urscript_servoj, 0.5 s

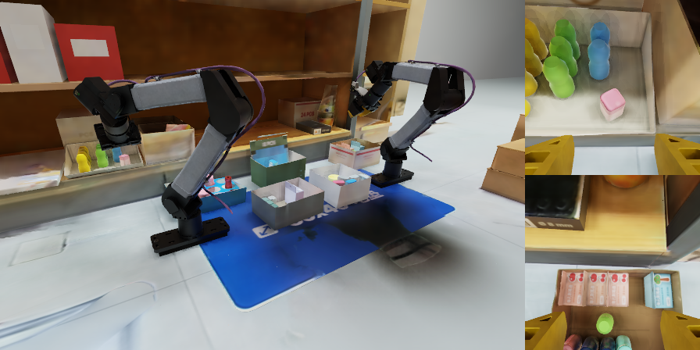R joints -12 51 55 -57 -10 -12, 238 -421 224, 62 5 -78, 7 -100 -1, 54. L joints 46 54 46 -36 38 27, 256 521 223, 83 -1 -55, 2 -100 6, 45. Camera -624 524 449, 81 -44 -39, -48 -88 0
servoj([-0.2130, 0.8901, 0.9596, -0.9893, -0.1824, -0.2154]) # right
rq_move(107) # right
servoj([0.8081, 0.9429, 0.7982, -0.6215, 0.6581, 0.4633]) # left
rq_move(130) # left

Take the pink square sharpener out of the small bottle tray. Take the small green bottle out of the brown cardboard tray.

servoj([-0.1199, 1.1478, 0.8512, -1.0518, -0.0647, -0.2529]) # right
rq_move(108) # right
servoj([0.7180, 1.2704, 0.9718, -0.6783, 0.6699, 0.7248]) # left
rq_move(133) # left
